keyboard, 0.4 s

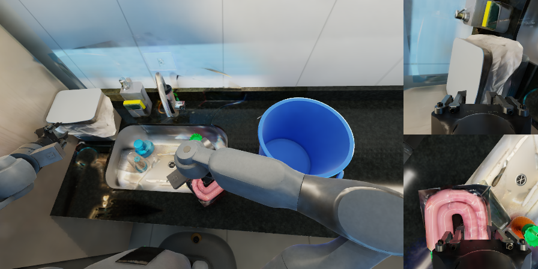R -69 761 214, 1 99 14, -57 -12 81, 38. L -565 576 348, -25 57 78, 18 82 -55, 37. Camera 842, -9 89 45, 99 10 0

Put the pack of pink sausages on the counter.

R> d55 f8 s21 k2 e4 x38 L> x1
